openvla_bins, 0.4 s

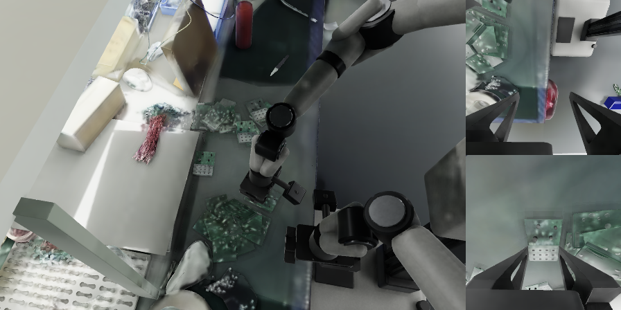R 68 97 864, 0 51 86, -50 75 -44, 53. L 168 209 668, 2 53 85, 99 10 -9, 89. Camera 821, 0 -51 -86

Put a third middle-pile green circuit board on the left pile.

131 105 105 128 129 128 186 128 128 128 128 128 128 252
